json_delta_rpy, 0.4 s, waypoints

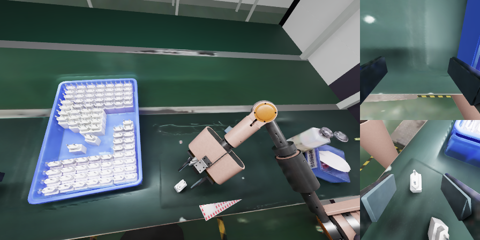R 404 -162 90, -34 57 -74, 86 50 -1, 57. L 458 405 97, 3 -3 -100, 2 -100 3, 78. Camera 346 -63 572, 47 -17 -86, -13 -98 13

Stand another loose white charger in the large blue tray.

{"right": {"position": {"x": -18.8, "y": 15.9, "z": -34.5}, "rotation": {"roll": 0.3, "pitch": 0.3, "yaw": 2.0}, "grip": 0.42}, "left": {"position": {"x": -0.1, "y": 0.0, "z": -0.1}}}
